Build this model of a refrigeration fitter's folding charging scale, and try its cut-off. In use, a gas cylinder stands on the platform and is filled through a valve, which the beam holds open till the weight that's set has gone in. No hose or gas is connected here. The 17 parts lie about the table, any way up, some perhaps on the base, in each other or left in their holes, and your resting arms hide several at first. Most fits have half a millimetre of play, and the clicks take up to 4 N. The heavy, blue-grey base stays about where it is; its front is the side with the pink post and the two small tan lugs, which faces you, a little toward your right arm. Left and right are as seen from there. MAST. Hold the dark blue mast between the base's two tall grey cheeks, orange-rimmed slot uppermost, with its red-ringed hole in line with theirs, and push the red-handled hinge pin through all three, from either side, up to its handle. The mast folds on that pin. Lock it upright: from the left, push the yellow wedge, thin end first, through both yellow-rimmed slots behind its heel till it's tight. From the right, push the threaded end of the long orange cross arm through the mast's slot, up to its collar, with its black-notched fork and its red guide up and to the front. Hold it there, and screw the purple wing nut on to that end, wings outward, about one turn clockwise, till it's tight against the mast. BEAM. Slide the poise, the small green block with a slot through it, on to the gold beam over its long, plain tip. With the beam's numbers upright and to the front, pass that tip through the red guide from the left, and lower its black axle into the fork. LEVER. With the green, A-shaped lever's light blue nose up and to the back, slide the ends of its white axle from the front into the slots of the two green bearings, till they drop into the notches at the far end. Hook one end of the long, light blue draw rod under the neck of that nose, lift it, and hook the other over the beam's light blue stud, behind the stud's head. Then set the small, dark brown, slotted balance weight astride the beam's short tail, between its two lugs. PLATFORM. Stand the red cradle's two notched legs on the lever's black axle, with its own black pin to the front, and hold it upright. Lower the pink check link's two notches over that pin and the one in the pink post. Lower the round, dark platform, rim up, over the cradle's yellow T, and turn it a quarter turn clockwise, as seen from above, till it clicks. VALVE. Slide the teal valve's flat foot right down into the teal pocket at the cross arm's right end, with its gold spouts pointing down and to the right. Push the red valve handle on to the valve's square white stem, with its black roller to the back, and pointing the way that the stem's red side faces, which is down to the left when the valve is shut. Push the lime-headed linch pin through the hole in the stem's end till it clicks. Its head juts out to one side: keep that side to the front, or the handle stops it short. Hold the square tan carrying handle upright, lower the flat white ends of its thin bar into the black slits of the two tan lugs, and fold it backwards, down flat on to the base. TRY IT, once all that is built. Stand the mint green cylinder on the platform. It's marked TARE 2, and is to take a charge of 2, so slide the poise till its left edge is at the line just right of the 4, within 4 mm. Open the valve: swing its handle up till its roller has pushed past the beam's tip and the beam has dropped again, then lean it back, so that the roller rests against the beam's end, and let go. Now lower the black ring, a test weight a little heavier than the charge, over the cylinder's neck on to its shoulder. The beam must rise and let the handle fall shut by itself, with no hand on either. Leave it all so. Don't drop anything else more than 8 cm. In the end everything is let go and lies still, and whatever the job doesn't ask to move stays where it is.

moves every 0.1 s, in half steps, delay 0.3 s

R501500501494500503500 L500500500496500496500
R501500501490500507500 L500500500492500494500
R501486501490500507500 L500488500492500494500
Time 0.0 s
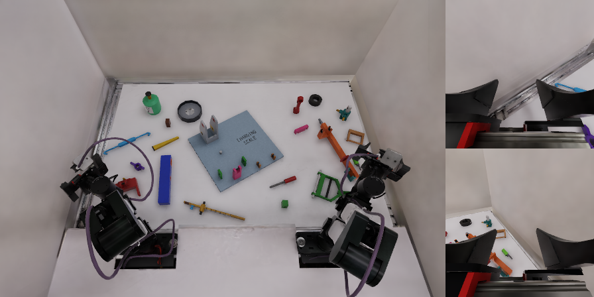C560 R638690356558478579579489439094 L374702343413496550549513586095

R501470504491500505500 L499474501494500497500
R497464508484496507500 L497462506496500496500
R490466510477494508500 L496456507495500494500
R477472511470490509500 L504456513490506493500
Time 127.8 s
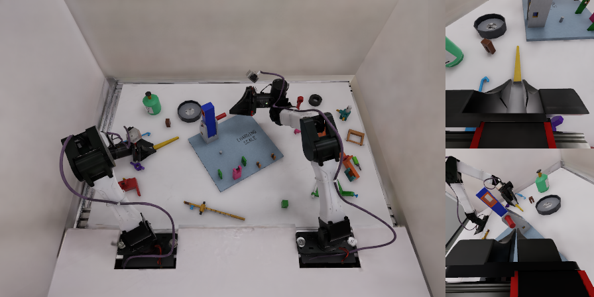C560 R509704410400499497497551586002 L431733386584528547549500413018

L500500500500500500482
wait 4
R503476509494512500500 L499472501497500500490
R504454519486522500500 L497446503496498498490
R496422507493532496500 L517418506497498500490
R486384491503538494500 L531396512501496504490
R476382460519532488500 L546410511505498506490
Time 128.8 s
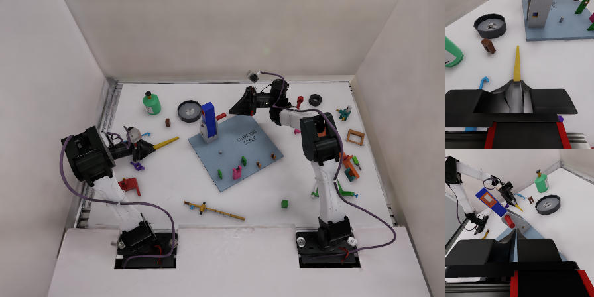C560 R509705410400499499499552586002 L431732386584528547549499413019

R461400435530524482500 L556444504507498504490
R460446431530514480500 L544480503
R464502430525506477500 L532506502
R471540437523500475500 L522512506503494503490
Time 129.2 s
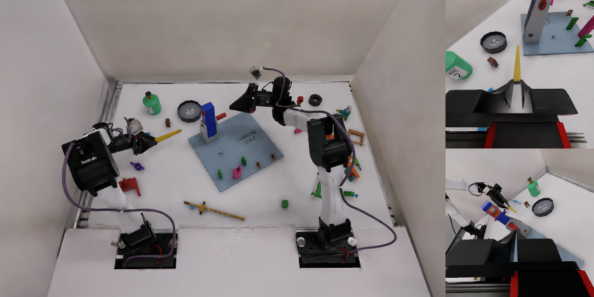C560 R508694408401503515515552584002 L437718386584527547548501412019

R475556433525496474500 L522514506507496504490
R482532449523496481500 L514508509508496506490
R479522448530490482500 L511506512508496506490
R479518451539488483500 L511508509508496506490
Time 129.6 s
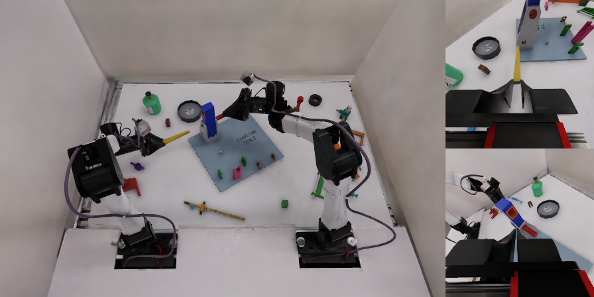C560 R502694397402512518521540589002 L445719383585526546548498412019

R480520453537486484500 L513510507505496506490
R476540454540484481500 L515512510504496504490
R476550462544482480500 L516512517503496506490
R485534476537488484500 L509510519503496506490
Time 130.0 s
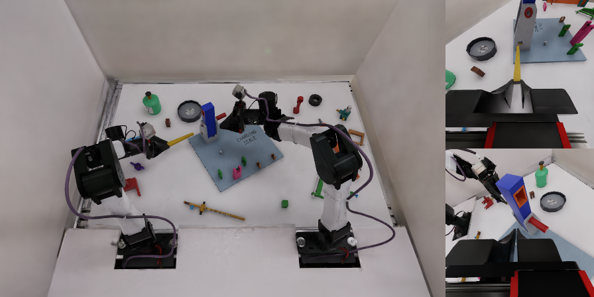C560 R499704388403521515520526594002 L450721382586525546548498412019

R485538481540486484500 L512510519503496506490
R483542485542484483500 L512510516501498504490
R486532488534486487500 L510512513
R483538491536484485500 L501512513500496506490
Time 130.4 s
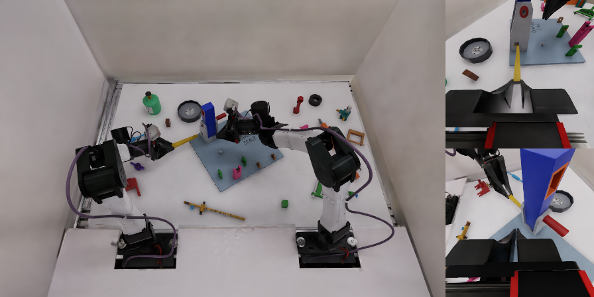C560 R496710384404526512515510598002 L453722382586524545547497412019

R482546495540484484500 L494512511501494507490
R483552497542484483500 L491514511500494506490
R483552494537484481500 L493514510500496506490
R486544494532484484500 L491512511501496507490
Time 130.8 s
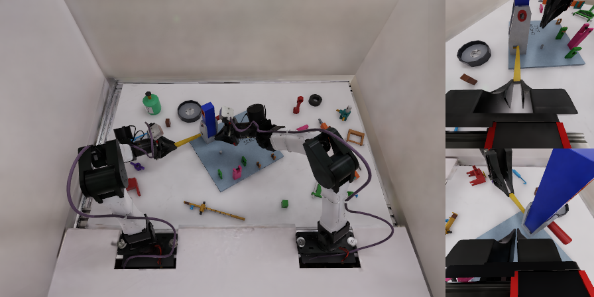C560 R494712384405529512509490599002 L456722382587524544546497411019

R490536495524488488500 L493510510501496504490
R490532493519488491500 L494508508
R488530490514488492500 L497506506
R485528487512488492500 L497504503
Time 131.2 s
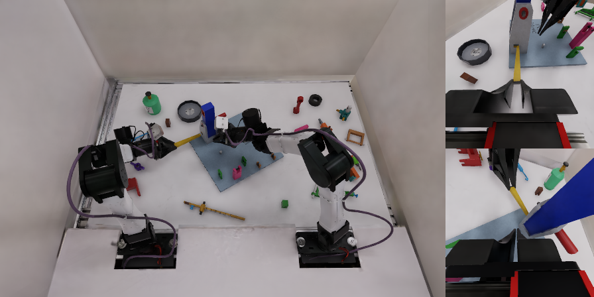C560 R492717384407534511502472596002 L455723383586525545547497412019

R483530485510488490500
R488524487507492493500
R489518488503494494500
R490510493
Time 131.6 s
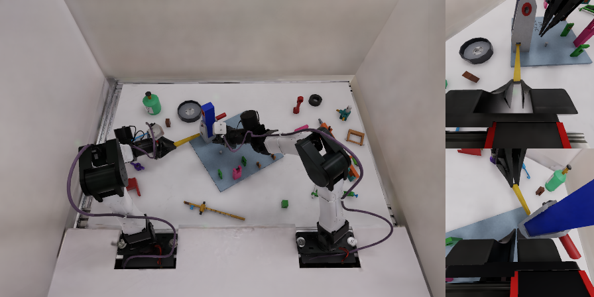C560 R492720384407536511497464593002 L454724384585526546548499412019

R493510493
R492510491
R492510491
R492508491
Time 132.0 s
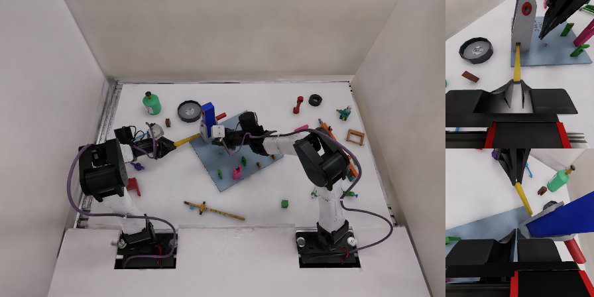C560 R491721383408538510495462592002 L454724384585526546548499412019

R493504496
R494498500
R496492504
R497490503
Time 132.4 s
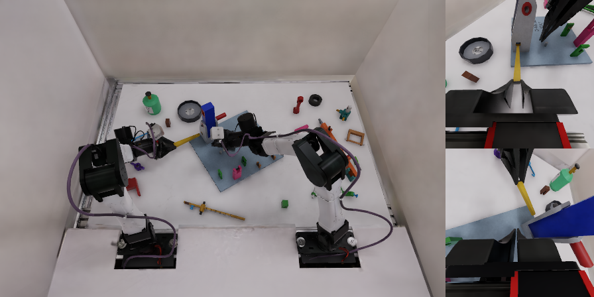C560 R491723382408539509493463593002 L454724384585526546548499412019

R499494501
hold
hold
L503496500499500501490
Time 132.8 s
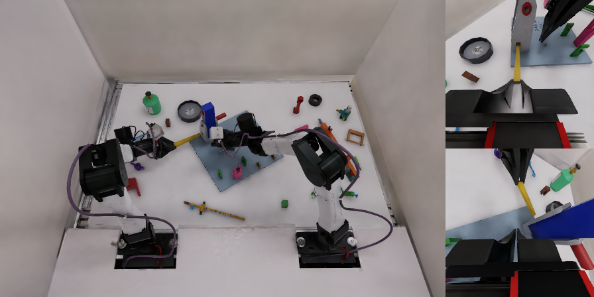C560 R490723382408539509493463593002 L454724384585526546548499412019

L506494500
L504494502
L506496503
L506496503
L506496503
L504496504
L504496504
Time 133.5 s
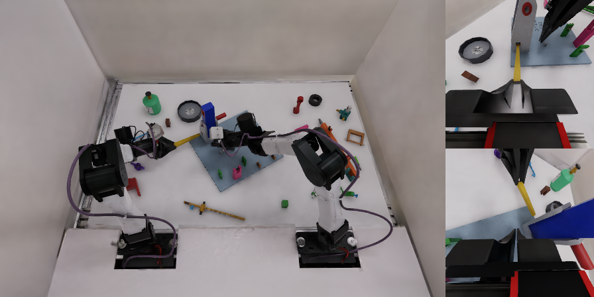C560 R490723382408539509493463593002 L455724384585526546548498412019

L504496504
L504496504
L501496504
L500494506
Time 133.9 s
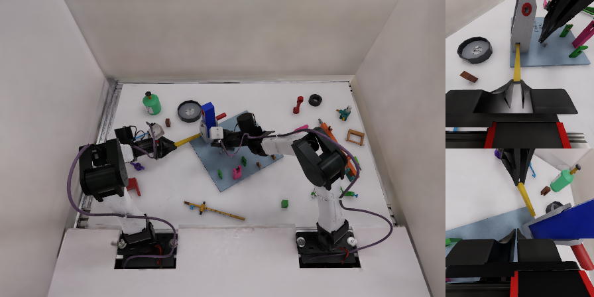C560 R490723382408539508493463593002 L455724383585526545548497412019

L498494504
L498494504
L500494503
L500492503
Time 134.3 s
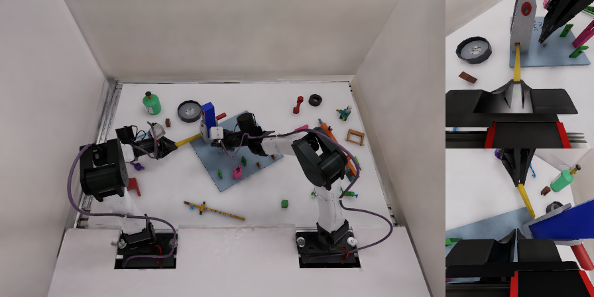C560 R490723382408539508493463593002 L456724384585527545548497412019

L500492503
L501494501
hold
hold
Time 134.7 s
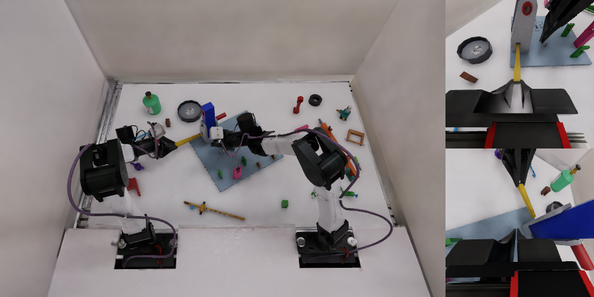C560 R490723382408539508493463593002 L455724384585527546548498412019

L501500501
hold
hold
hold
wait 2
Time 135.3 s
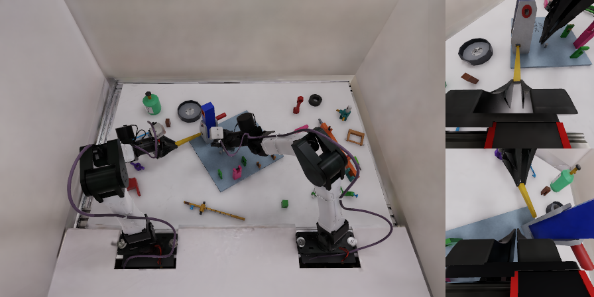C560 R490723382408539508493463593002 L456723384585527546548498412019

hold
L500500500499500501490
hold
L501500501
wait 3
L501500499
hold
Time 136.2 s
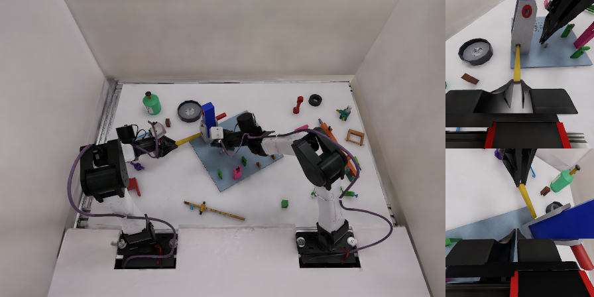C560 R490723382408539508493463592002 L456723384585527546548499412019

hold
L503498500
hold
hold
